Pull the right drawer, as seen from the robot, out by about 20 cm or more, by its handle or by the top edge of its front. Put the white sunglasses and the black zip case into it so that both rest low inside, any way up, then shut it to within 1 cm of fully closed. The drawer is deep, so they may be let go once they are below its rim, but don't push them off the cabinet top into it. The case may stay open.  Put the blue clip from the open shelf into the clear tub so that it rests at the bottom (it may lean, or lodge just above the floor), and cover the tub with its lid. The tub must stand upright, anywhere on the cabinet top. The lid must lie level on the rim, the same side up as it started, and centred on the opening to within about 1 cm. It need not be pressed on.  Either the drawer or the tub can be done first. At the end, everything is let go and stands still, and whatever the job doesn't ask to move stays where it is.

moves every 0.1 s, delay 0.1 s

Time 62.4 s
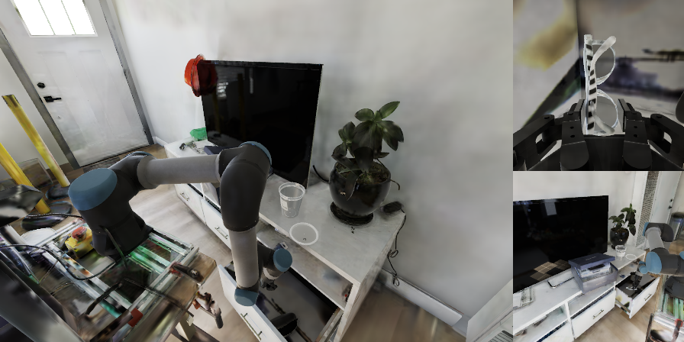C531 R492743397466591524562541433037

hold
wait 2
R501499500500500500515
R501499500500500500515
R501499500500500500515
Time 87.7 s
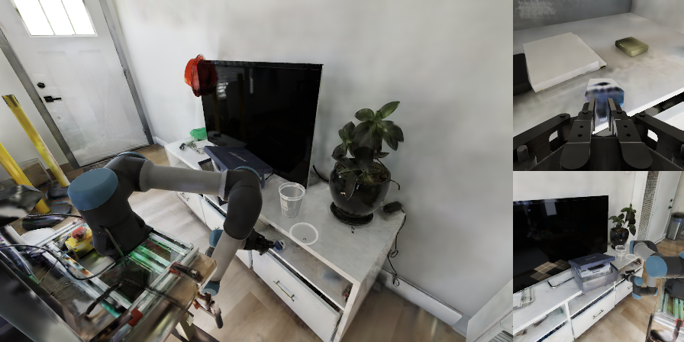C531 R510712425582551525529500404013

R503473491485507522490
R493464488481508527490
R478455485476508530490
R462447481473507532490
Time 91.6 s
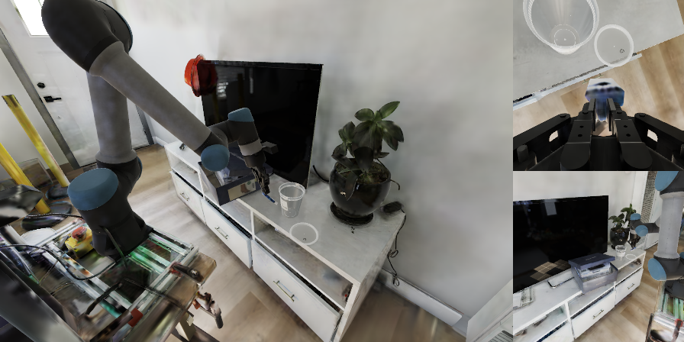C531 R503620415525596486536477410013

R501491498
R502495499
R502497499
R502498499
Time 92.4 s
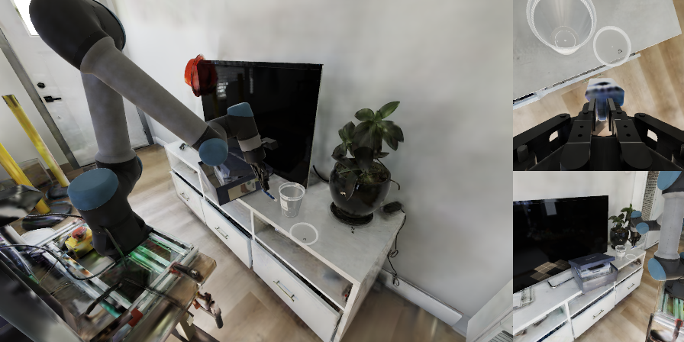C531 R503616414525596486536478409013

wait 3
R503501503501500501490
R514501510501499505490
R529502520502498509490
R544502531503497515490
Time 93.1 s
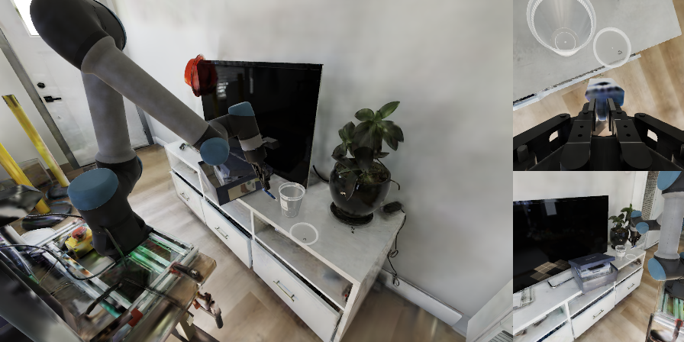C531 R505616415524596487536478409013

R555502542504496519490
R560500549505495523490
R559499553505495524490
R553498552505496524490
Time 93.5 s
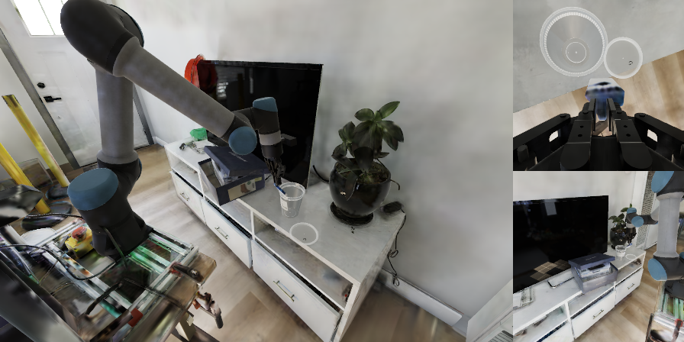C531 R517616423511599490541487410013

R543498547504496521490
R531499537503497517490
R519500526502498511490
R510501516501499507490
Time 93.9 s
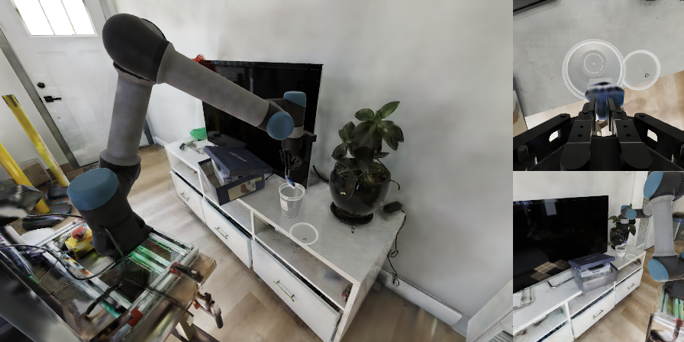C531 R530615435492600494545498411013

R504502509500499504490
R501503505
R499503503
R499503503
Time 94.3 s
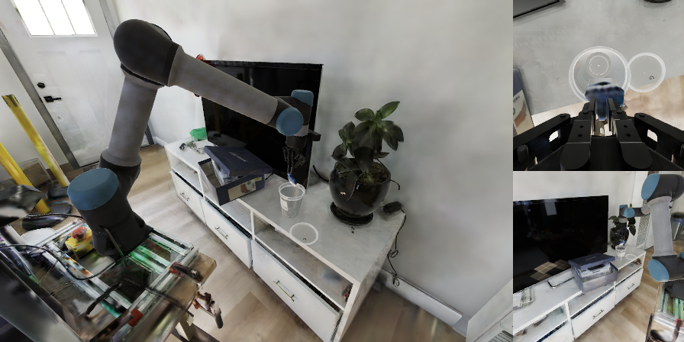C531 R531614437490599495546500411012

R499503502
R499502502
hold
hold
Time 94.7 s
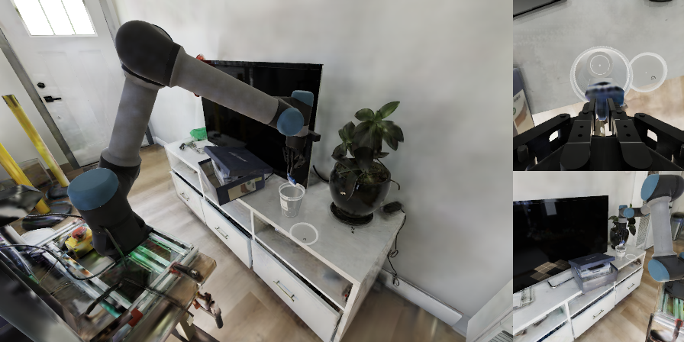C531 R531615437489599494546500411012

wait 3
R502521499
R504568500
R502614500
R501604500
R497601499
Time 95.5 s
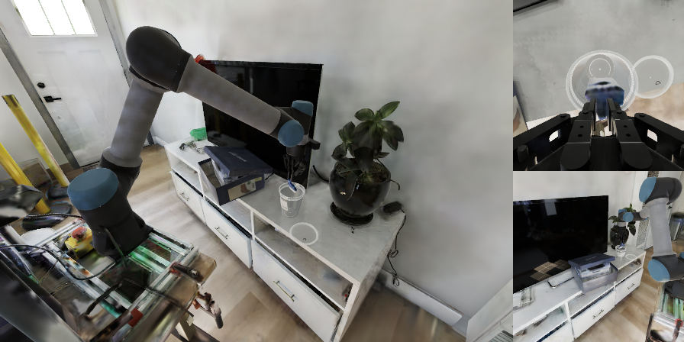C531 R532628438489599494546500411012

R495569498
R496545498
R497525499
R498513499
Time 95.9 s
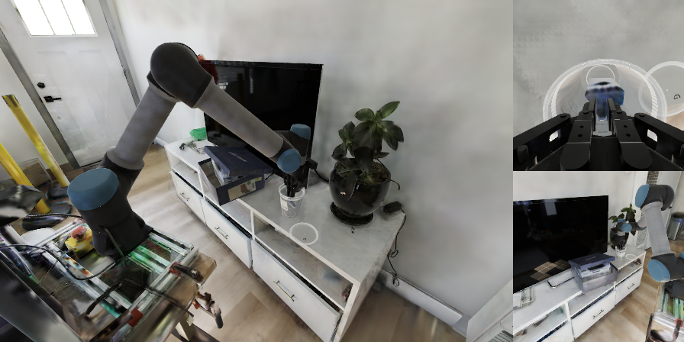C531 R531647438489599494546500411012

R498507499
R499504499
R499502499
hold
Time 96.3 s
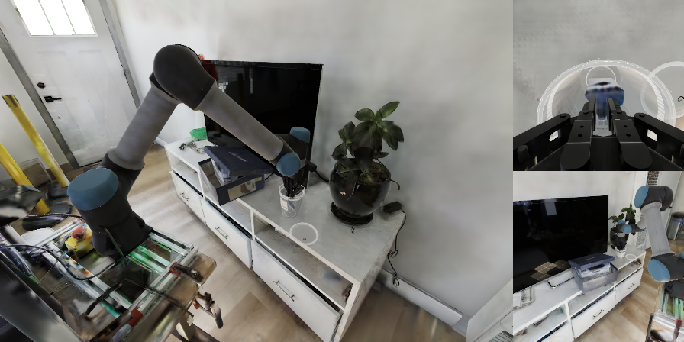C531 R531649438489599494546500411012

hold
hold
hold
R500499499500500500514
R500499500500500500514
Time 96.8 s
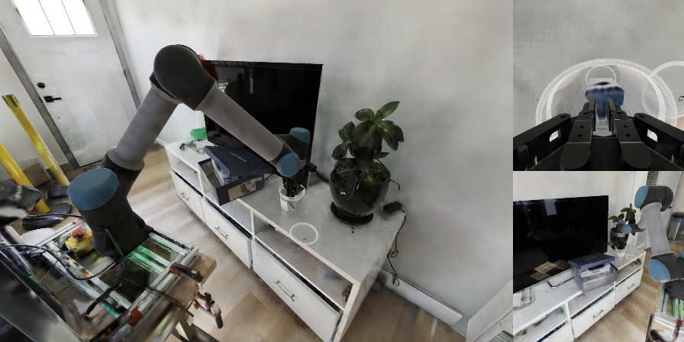C531 R530649437489599494546500411012

R500499500500500500514
R500499500500500500514
R500499500500500500509
hold
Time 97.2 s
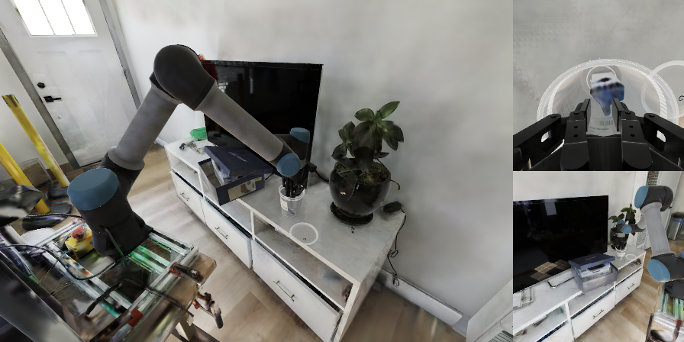C531 R530649437489599494546500411026

hold
hold
hold
hold
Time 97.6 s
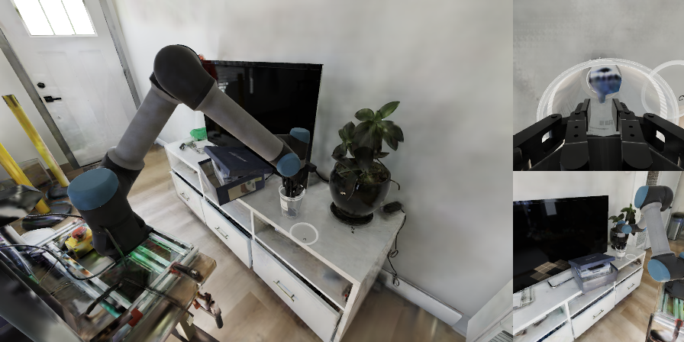C531 R530649437489599494546500411026

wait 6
R503481492502498497500
R505439475505493492500
R504400458508488487500
R501391454508487486500
R499413462507489489500
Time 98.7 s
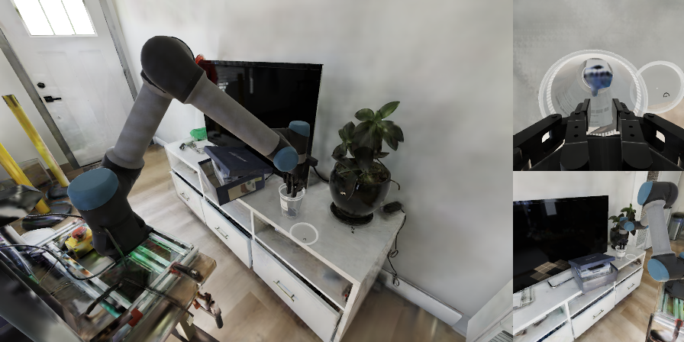C531 R531637433494600497550500414026

R498443475504493492500
R498469486502496496500
R499486493
R499494497
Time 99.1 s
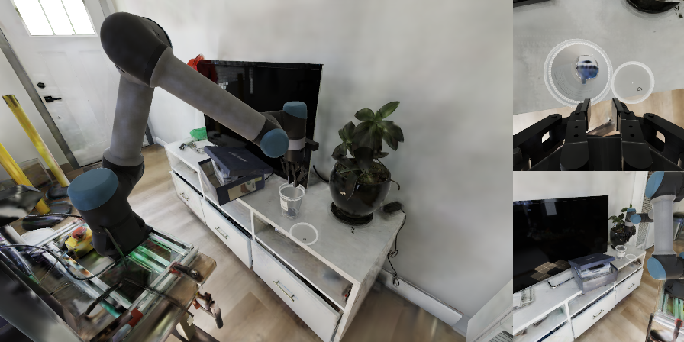C531 R531620425502600501556500417026

R499498499
hold
hold
hold
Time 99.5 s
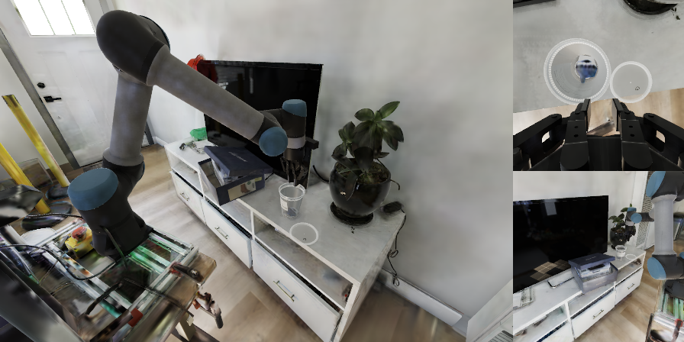C531 R531619425502600501557500418026

hold
R508513493
R527545472500499501500
R548586444499497501500
R544581447
R550609428499497502500
R536585443
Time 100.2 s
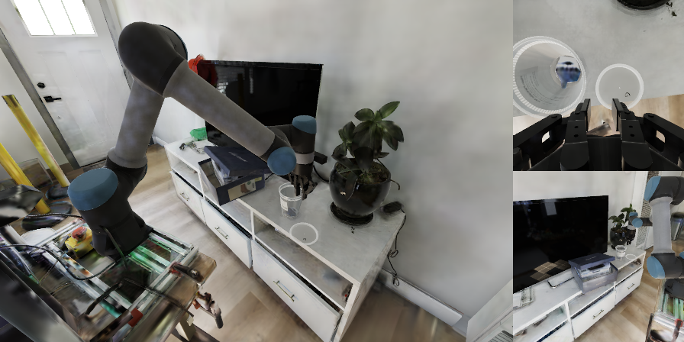C531 R539633415502600501558500419026

R534598434499497502500
R526588441499497501500
R518568455
R511546470
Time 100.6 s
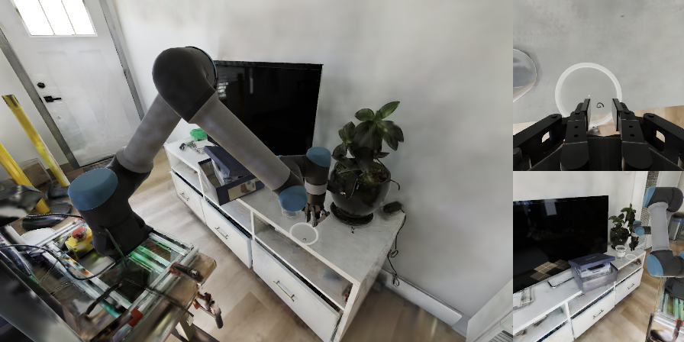C531 R548655401500600501560500420026

R506527483
R503515491
R502507496
hold
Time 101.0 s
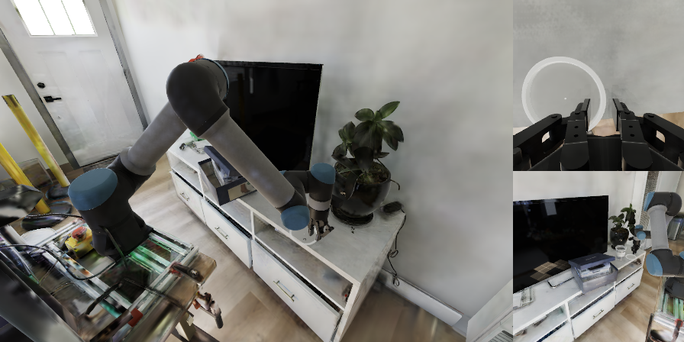C531 R550664395500600500561500421026

R500498502
R499496503
R499495503
R499496503
R499496503
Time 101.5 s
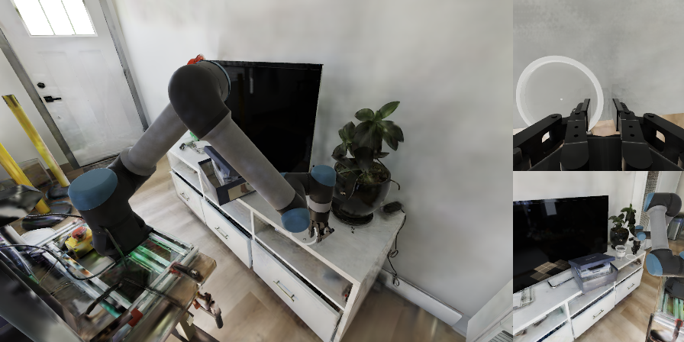C531 R550665394500600500561500421026

R500496503
R500497502
hold
hold
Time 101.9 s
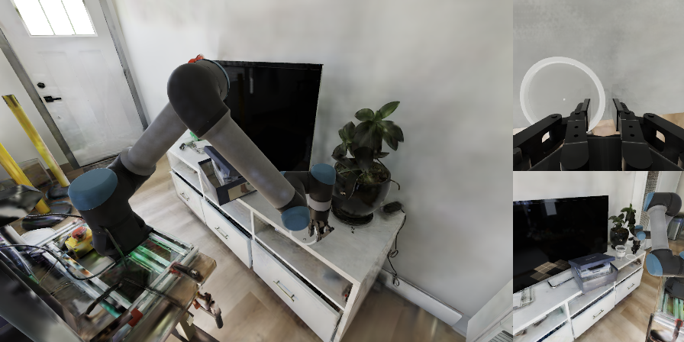C531 R550664395500600500561500421026

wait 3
R500505500
R500508500
R500511500
R499514500
R499515500
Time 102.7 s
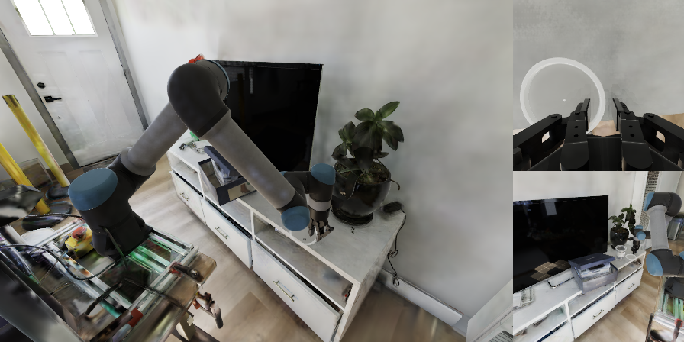C531 R550665395500600500561500421026

R499514500
R499513500
R500511500
R500511500
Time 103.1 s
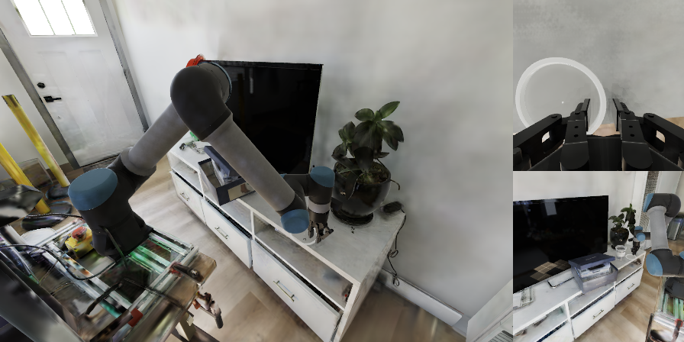C531 R550667395500600500561500421026

R500510500
R500508500
R500507500
R500505500500500501474
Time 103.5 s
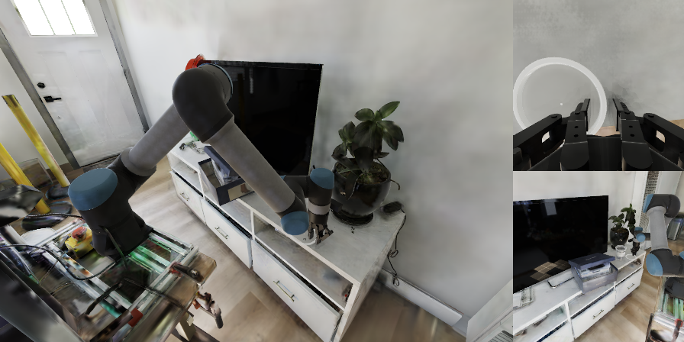C531 R550669395500600500561500421026

R500505500500500501474
R500504500500500501474
R500503500
R500502500500500500486
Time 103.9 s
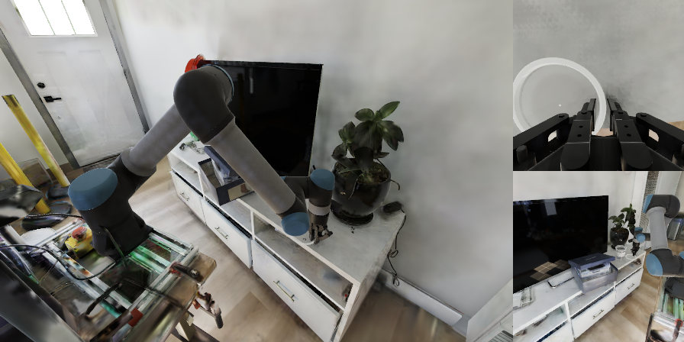C531 R550669395500600500561500421013

R499502500500500500488
R498501500500500500488
R498501500500500500488
R498501500
R498501500
R498501500
R498501500
R498498500
R498494500
R498490500
R498487500
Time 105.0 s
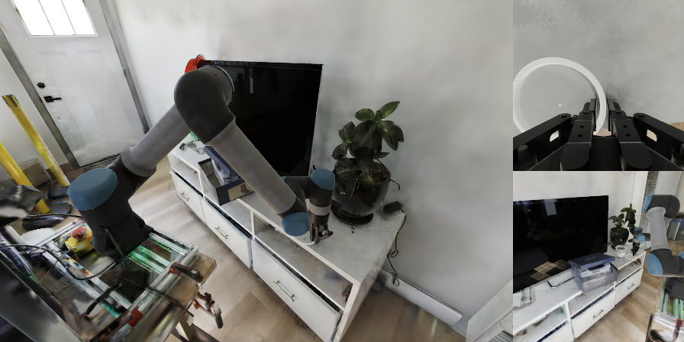C531 R550669395500600500561500421011

R499487500
R499489500
R500491500
R500493500
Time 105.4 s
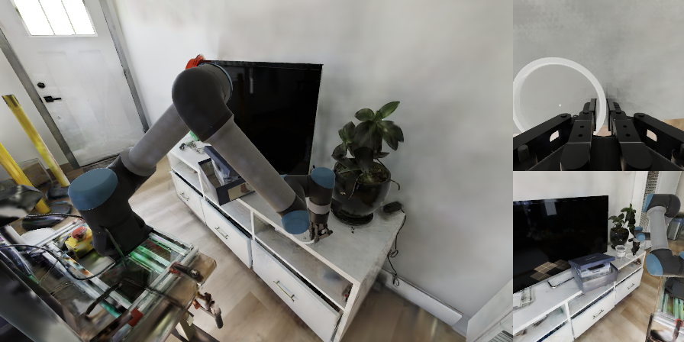C531 R550668395500600500561500421011

R501494500
R501494500
R501495500
R501496500
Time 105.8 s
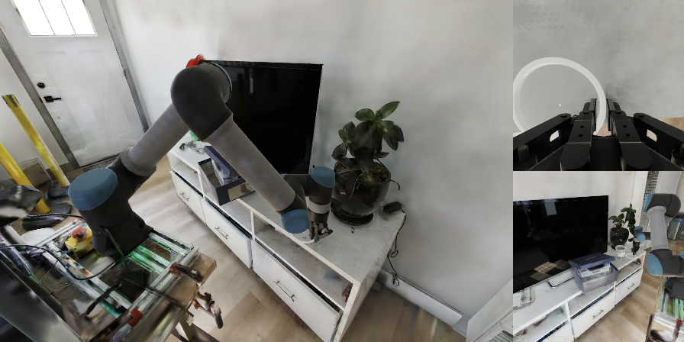C531 R550667395500600500561500421011

R500498500
hold
hold
hold
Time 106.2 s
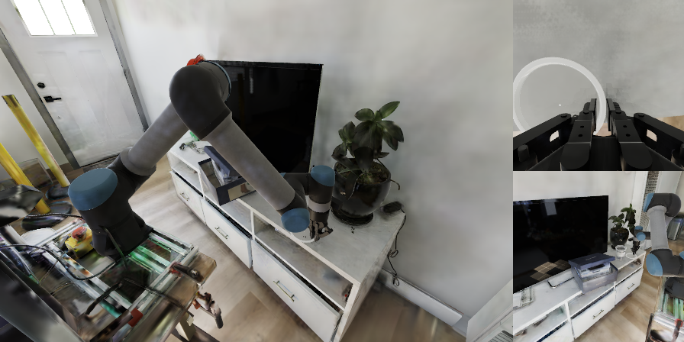C531 R550666395500600500561500421011

hold
R499479500
R494432500
R485387501499501501490
R486396501
R482400501
R486432501
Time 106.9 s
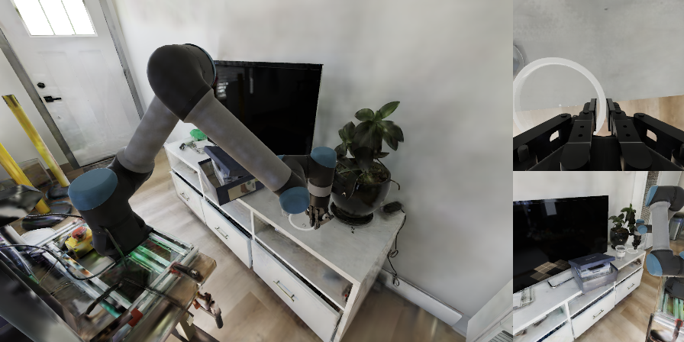C531 R548646395500600500561500421011

R490457500
R494476500
R496488500
R498495500
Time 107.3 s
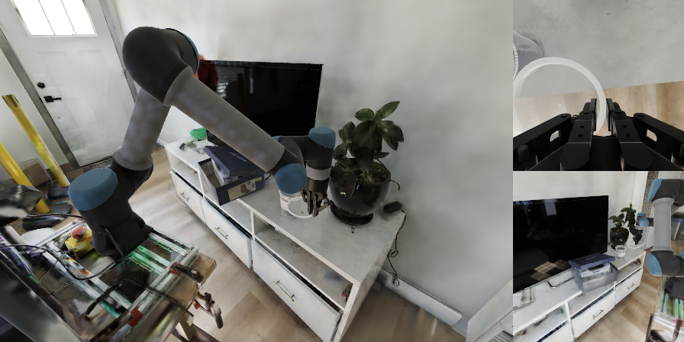C531 R545633395499600499560500420011

hold
R501504500
R501505500
R501505500
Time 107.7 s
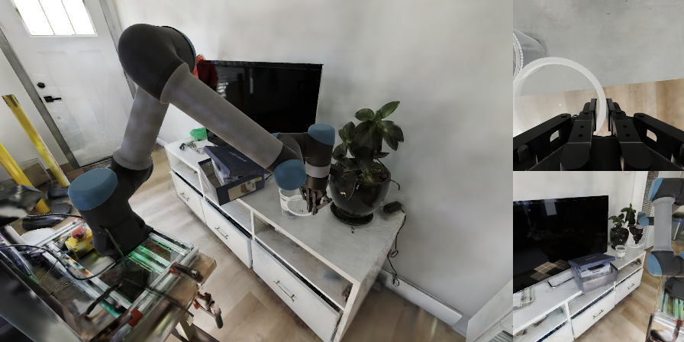C531 R544631395499600499560500420011

R501505500
R501504500
R500503500
hold
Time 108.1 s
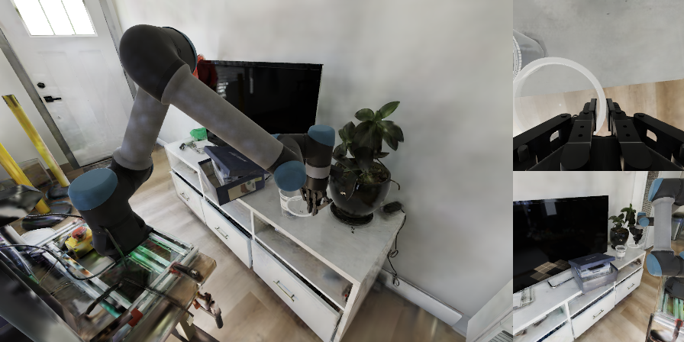C531 R545632395499600499560500420011

hold
hold
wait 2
R498498533
R490495594
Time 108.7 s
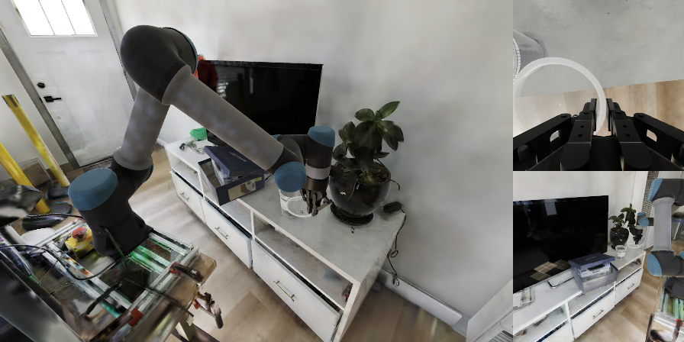C531 R545632396499600499560500420011

R483494625
R483495611
R486496580
R491498546
